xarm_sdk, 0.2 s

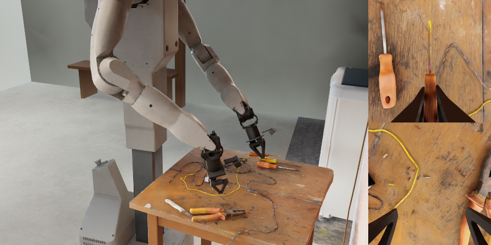R 444 -325 95, 9 31 -95, 47 -85 -24, 88. L 572 19 85, 47 -26 -84, -10 -96 25, 14. Base. Camera 781 -1746 886, -30 89 -34, 95 32 0
right.set_servo_cartesian([444.0, -324.9, 95.3, -165.9, -12.7, 25.7])
right.set_gripper_position(836)
left.set_servo_cartesian([571.6, 18.7, 84.8, 163.5, -28.5, 2.4])
left.set_gripper_position(136)
base.move(0.0, 0.0, 0.0)

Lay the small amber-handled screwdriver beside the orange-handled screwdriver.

right.set_servo_cartesian([444.9, -366.1, 84.0, -173.6, -7.9, 27.3])
right.set_gripper_position(848)
left.set_servo_cartesian([588.0, 19.1, 67.2, 172.7, -25.5, 0.2])
left.set_gripper_position(0)
